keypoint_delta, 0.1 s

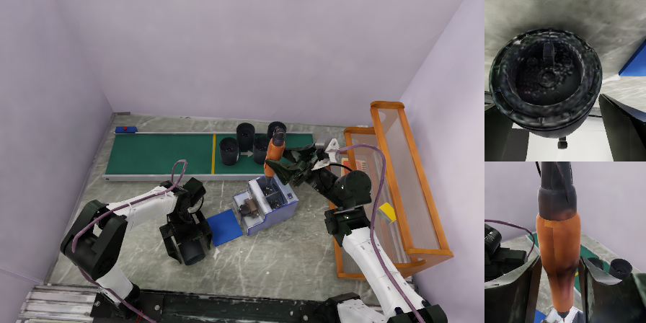R 97 615 420, -79 -24 57, 58 2 81, 37. L -138 948 276, 12 96 -24, 89 0 45, 89. Camera 985, 2 84 54, 100 -2 0

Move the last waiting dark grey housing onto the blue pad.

R500500500510500514490500487 L505469487487507529479504525
